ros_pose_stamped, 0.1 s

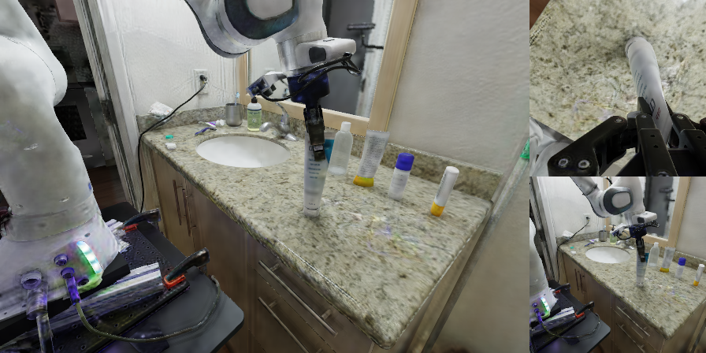R 411 -272 149, 14 -21 -97, 82 57 -1, 14. Camera -22 -512 330, 66 60 -44, 68 -73 2
pose: {position: {x: 0.4105, y: -0.2716, z: 0.1492}, orientation: {x: 0.459, y: 0.879, z: -0.062, w: 0.112}}
gripper: {position: 0.0135}

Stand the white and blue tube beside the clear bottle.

pose: {position: {x: 0.4102, y: -0.2693, z: 0.1600}, orientation: {x: 0.467, y: 0.875, z: -0.059, w: 0.113}}
gripper: {position: 0.0000}
